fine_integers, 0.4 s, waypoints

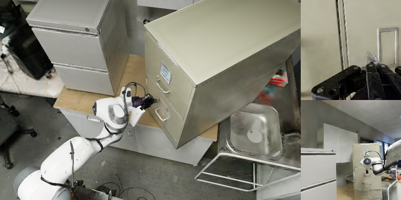R 673 -291 409, 58 -71 -40, -23 33 -91, 2. Camera 96 -424 1420, 49 14 -86, 28 -96 0
67331,-29105,40871,-7597,22302,-14389,205

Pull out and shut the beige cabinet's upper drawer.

63300,-25113,49538,-7127,20911,-16309,3840
